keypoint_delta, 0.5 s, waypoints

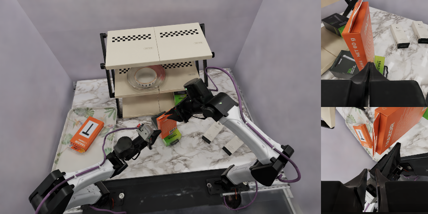R 24 658 398, -56 74 37, 50 66 -56, 13. L -24 772 374, 75 2 66, 66 0 -75, 0. Camera 962, -2 83 55, 100 2 0

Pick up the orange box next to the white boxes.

R506491493496495503505506492 L499501501499501500499501500
